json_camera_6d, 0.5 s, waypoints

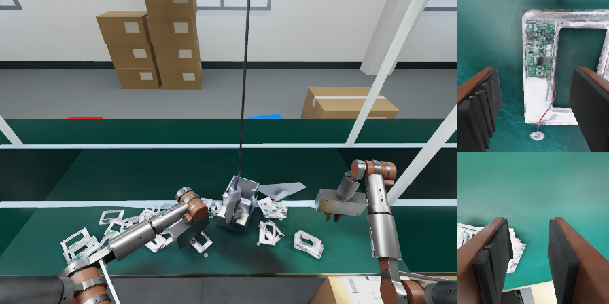R 398 250 836, 7 70 71, 98 8 -18, 23. L -138 351 865, 0 76 65, 70 -47 55, 44. Base. Camera 865, 0 -75 -66
{"right": {"position": [0.398, 0.250, 0.836], "rotation": [0.178, -0.710, 0.682, 0.981, 0.076, -0.177], "gripper": 0.023}, "left": {"position": [-0.138, 0.351, 0.865], "rotation": [-0.718, -0.454, 0.527, 0.696, -0.465, 0.547], "gripper": 0.044}, "base": [0.000, 0.000, 0.000]}

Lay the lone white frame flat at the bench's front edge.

{"right": {"position": [0.398, 0.249, 0.836], "rotation": [0.178, -0.710, 0.681, 0.981, 0.076, -0.177], "gripper": 0.023}, "left": {"position": [-0.138, 0.355, 0.869], "rotation": [-0.719, -0.453, 0.527, 0.695, -0.466, 0.548], "gripper": 0.044}, "base": [0.000, 0.000, 0.000]}
